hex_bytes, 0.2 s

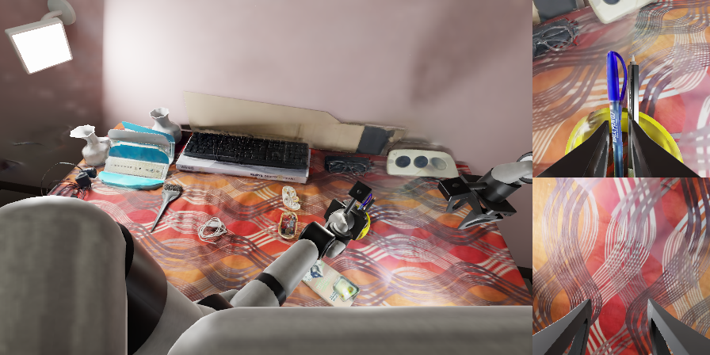R 446 506 358, -21 98 -2, -9 0 100, 45. L 261 608 449, 65 44 61, 68 0 -73, 17. Base. Camera 673, 0 72 69, 100 0 0

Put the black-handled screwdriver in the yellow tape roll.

8008008008008008008288BB7F272A7EF83B7FACBA800800800
